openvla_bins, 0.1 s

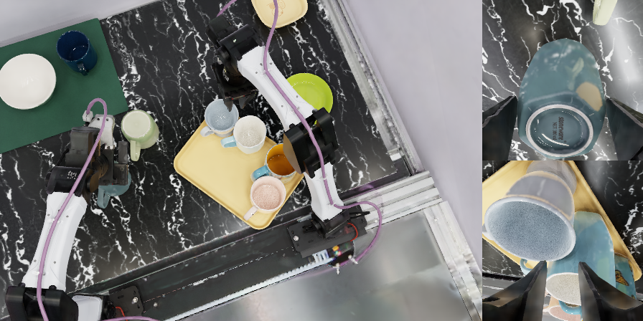R -16 -141 1226, -15 27 95, 93 -29 22, 29. L -326 24 1199, -1 -21 98, 100 6 2, 76. Camera 1306, 0 -21 -98

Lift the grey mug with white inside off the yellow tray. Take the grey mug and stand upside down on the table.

127 129 137 129 127 128 80 128 129 132 128 128 128 102
